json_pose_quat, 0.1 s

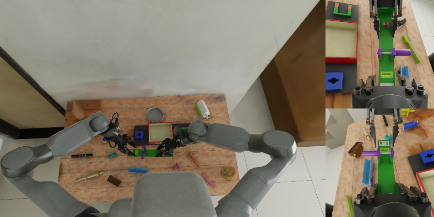R 344 1 109, -16 67 -72, 96 -8 -28, 40. L 357 126 120, -27 -54 -80, -96 7 28, 52. Camera 48 -18 1272, 44 -2 -90, -4 -100 0
{"right": {"position": [0.344, 0.001, 0.109], "rotation": [0.335, -0.714, -0.592, -0.166], "gripper": 0.040}, "left": {"position": [0.357, 0.126, 0.120], "rotation": [0.304, 0.676, -0.664, 0.095], "gripper": 0.052}}

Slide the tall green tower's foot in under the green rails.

{"right": {"gripper": 0.000}, "left": {"position": [0.355, 0.122, 0.113], "rotation": [0.302, 0.677, -0.664, 0.095], "gripper": 0.050}}
